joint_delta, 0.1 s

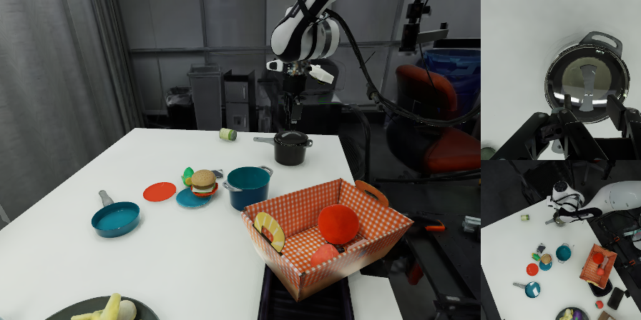R joints -27 33 -20 -106 17 138 -70, 447 -465 133, 2 -1 -100, -22 97 -1, 44. Camera 488 421 473, 13 -87 -47, -99 -13 -3

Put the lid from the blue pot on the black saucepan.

R513439478507460422524499
